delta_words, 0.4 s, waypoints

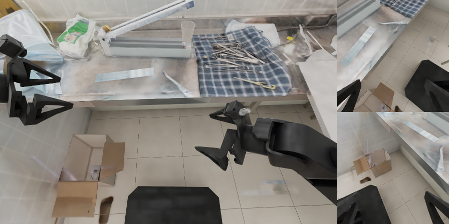R 97 357 152, -73 56 39, 47 0 88, 99. L -264 285 227, 60 67 44, 59 0 -81, 99. Base. Camera 503, -1 86 51, 100 1 0

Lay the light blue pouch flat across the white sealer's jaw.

R right 0 tipaway 0 close 1 L right 0 tipaway 0 B519502500
